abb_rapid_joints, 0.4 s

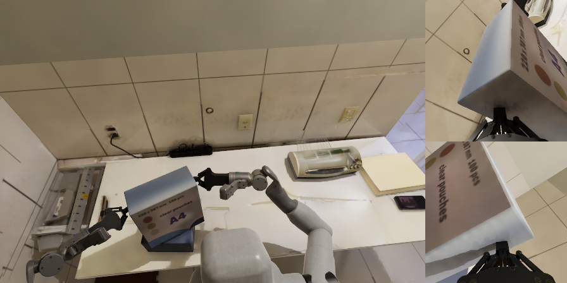R joints 50 29 -40 -107 10 0 42, 405 110 374, 15 99 -4, 55 -5 84, 0. L joints 70 52 -91 -116 -58 -10 -66, 308 356 370, 67 -72 -19, -64 -43 -64, 0. Camera -71 56 1129, 66 -4 -75, -9 -100 -3
T_ROB_R: MoveAbsJ [50.2,28.8,-40.1,-107.1,10.2,-0.2,42.3], vmax, fine, tool0;
T_ROB_R: g_MoveTo 0.0;
T_ROB_L: MoveAbsJ [70.3,52.1,-91.3,-115.9,-58.3,-10.5,-66.3], vmax, fine, tool0;
T_ROB_L: g_MoveTo 0.0;

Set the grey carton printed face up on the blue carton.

T_ROB_R: MoveAbsJ [52.8,25.6,-41.7,-103.1,9.4,0.6,42.9], vmax, fine, tool0;
T_ROB_L: MoveAbsJ [70.8,55.9,-91.5,-114.4,-56.7,-9.1,-63.6], vmax, fine, tool0;
